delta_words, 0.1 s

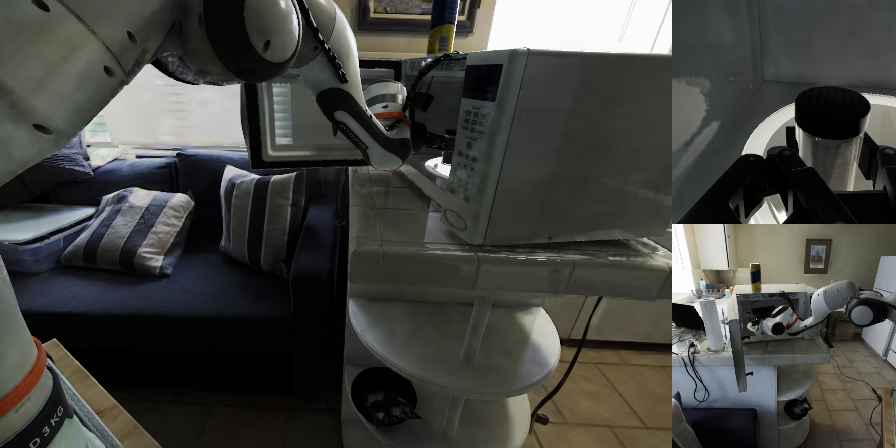R 318 172 879, 92 19 33, 33 0 -94, 43. Camera 863, 1 43 90, 100 -3 0

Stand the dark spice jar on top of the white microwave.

R left 1 up 10 tipaway 0 close 39
